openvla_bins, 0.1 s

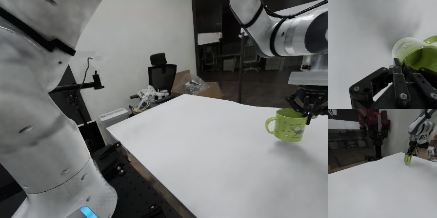R 489 39 452, 14 92 37, -68 -18 71, 6. Camera 399, -15 -91 -38

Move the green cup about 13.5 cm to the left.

121 126 136 128 128 128 0
